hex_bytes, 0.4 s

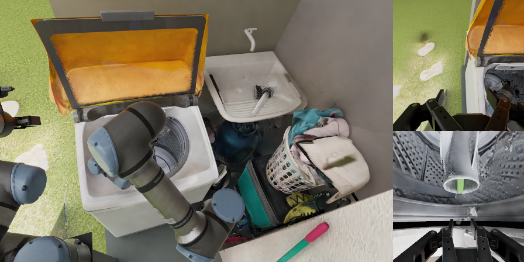R -111 1044 594, 57 43 70, -78 1 63, 39. L -463 656 393, -16 85 51, 95 0 30, 87. Camera 1818, 13 83 54, 99 -15 0

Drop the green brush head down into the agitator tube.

69F7F275E801802809747800800800800800800001
